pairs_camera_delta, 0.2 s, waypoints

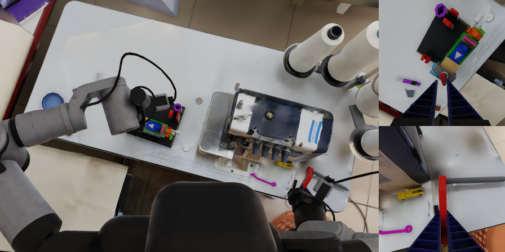R 381 206 1090, 22 -41 88, 88 47 0, 12. L -162 -32 1006, 4 5 100, 25 97 -5, 19. Camera 1159, 0 -18 -98

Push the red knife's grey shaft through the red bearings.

R: position x=-4 y=+2 z=-5 rotation rx=+0.1 ry=-0.6 rz=-0.3 grip=-12 | L: position x=+3 y=+4 z=+1 rotation rx=+1.4 ry=+0.8 rz=+0.3 grip=+1
